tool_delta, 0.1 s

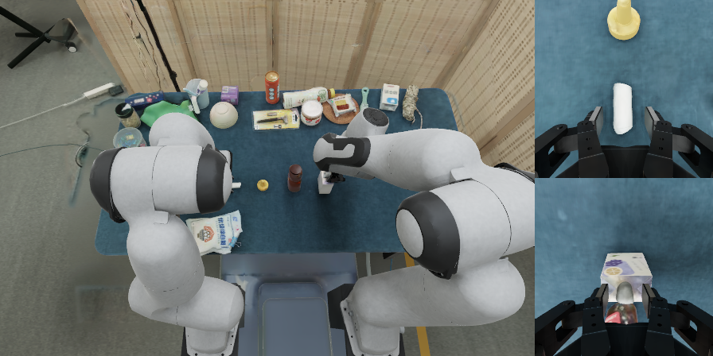R 198 977 466, -19 98 -1, 2 -1 -100, 38. L -163 1060 465, 34 94 0, 2 0 -100, 47. Camera 1088, -2 91 42, 100 2 0

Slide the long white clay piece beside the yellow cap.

R499500496500500500501 L502500495500500500499
